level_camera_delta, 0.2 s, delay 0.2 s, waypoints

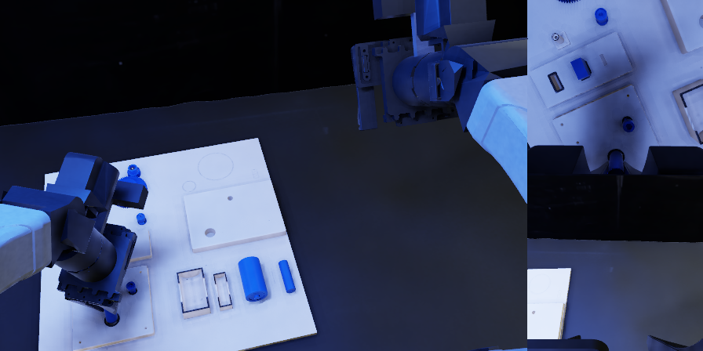R 167 497 496, -15 68 72, 98 0 20, 74. L -217 675 306, 5 97 25, 98 0 -19, 13. Camera 725, 0 78 62, 100 0 0

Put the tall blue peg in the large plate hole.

R500500500500500500500 L500505497498500500487
